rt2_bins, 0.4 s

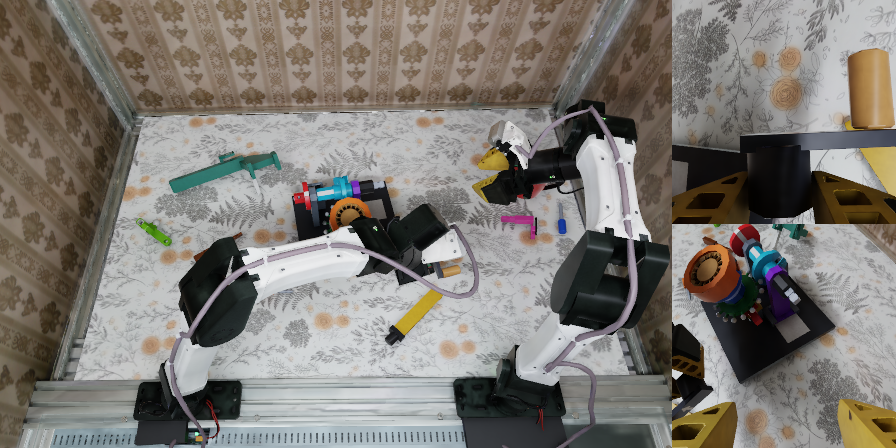R 351 -254 244, 25 78 -58, 94 -35 -6, 50. L 250 -149 120, 36 -43 -83, -93 -23 -29, 28. Camera -161 0 965, 50 2 -87, 0 -100 -2

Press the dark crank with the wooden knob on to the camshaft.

0 128 128 128 128 128 128 119 148 122 144 119 81 103 255
